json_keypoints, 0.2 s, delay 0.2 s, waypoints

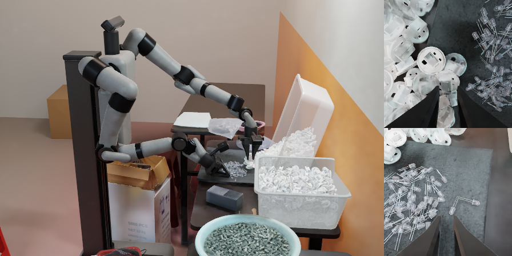R 459 -102 28, 78 15 -61, 17 -98 -3, 14. L 557 31 50, 2 -19 -98, -98 -22 2, 20. Camera 471 -1757 830, -9 94 -34, 100 9 0
{"right": {"points": [365.7, -120.4, 101.1, 455.9, -85.4, 28.2, 461.7, -118.8, 27.2]}, "left": {"points": [554.3, 53.3, 168.0, 537.6, 26.2, 50.6, 576.4, 34.9, 49.8]}}

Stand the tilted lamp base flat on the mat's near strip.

{"right": {"points": [369.4, -122.3, 106.6, 461.0, -87.1, 35.4, 467.2, -121.2, 35.0]}, "left": {"points": [555.8, 51.1, 172.5, 538.8, 21.1, 55.8, 578.9, 29.5, 55.0]}}
